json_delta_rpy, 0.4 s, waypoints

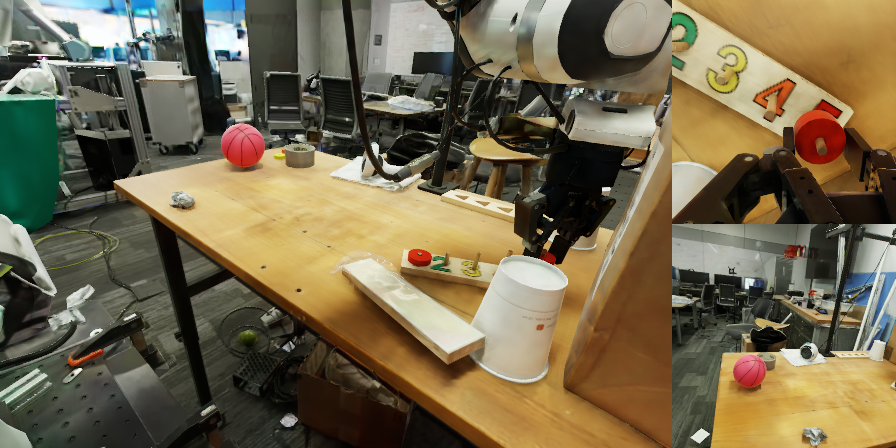R 621 -321 55, -1 4 -100, 85 -53 -3, 36. Camera 130 -370 291, 67 60 -45, 68 -73 4

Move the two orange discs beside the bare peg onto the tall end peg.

{"arm": {"position": {"x": -6.7, "y": 9.3, "z": -19.7}, "rotation": {"roll": -0.4, "pitch": -1.1, "yaw": -0.5}, "grip": 0.19}}
